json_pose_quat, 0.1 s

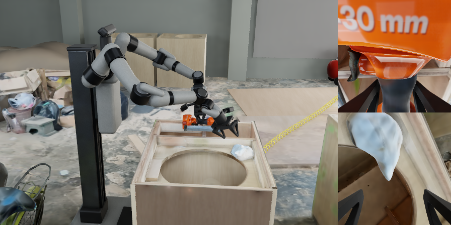R 620 -169 844, 52 11 -85, 76 -51 40, 75. L 476 122 798, 11 1 -99, 2 100 1, 41. Camera 478 -1755 1533, -9 93 -34, 100 10 0
{"right": {"position": [0.620, -0.169, 0.844], "rotation": [0.086, 0.829, 0.487, 0.261], "gripper": 0.075}, "left": {"position": [0.476, 0.122, 0.798], "rotation": [0.054, 0.011, 0.998, 0.006], "gripper": 0.041}}

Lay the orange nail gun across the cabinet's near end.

{"right": {"position": [0.608, -0.188, 0.862], "rotation": [0.088, 0.830, 0.488, 0.257], "gripper": 0.076}, "left": {"position": [0.482, 0.118, 0.820], "rotation": [0.067, 0.010, 0.998, 0.002], "gripper": 0.000}}
